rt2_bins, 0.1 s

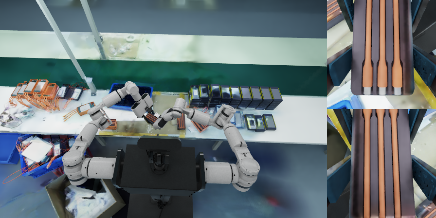R 417 54 166, 28 43 -86, 84 -55 0, 67. L 441 92 163, -27 -41 -87, -84 55 0, 67. Camera -181 -25 1349, 51 2 -86, 4 -100 0

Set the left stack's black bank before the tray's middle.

0 127 129 128 128 129 128 165 128 128 128 128 128 128 183
